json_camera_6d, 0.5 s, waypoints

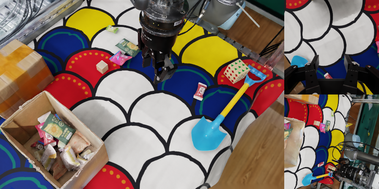R 25 -58 616, -9 54 84, -47 -77 44, 55. Camera 744, 4 -49 -87
{"arm": {"position": [0.025, -0.058, 0.616], "rotation": [-0.880, 0.353, -0.316, -0.467, -0.765, 0.444], "gripper": 0.055}}

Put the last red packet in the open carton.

{"arm": {"position": [0.193, -0.100, 0.680], "rotation": [-0.639, 0.639, -0.429, -0.767, -0.573, 0.288], "gripper": 0.055}}
